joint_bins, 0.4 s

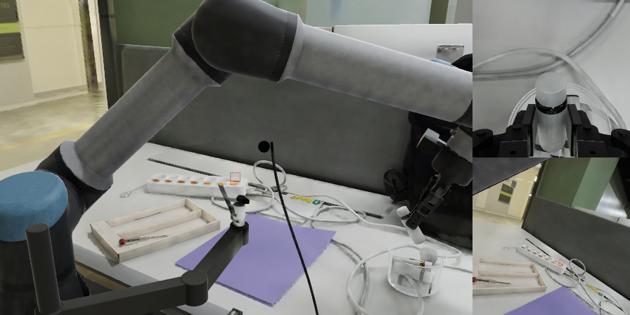R joints -235 -43 58 -81 -82 -152, 528 -466 156, -11 42 -90, 99 10 -7, 22. Camera -352 -606 566, 79 51 -33, 54 -84 0

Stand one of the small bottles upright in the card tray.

147 115 166 116 149 132 0
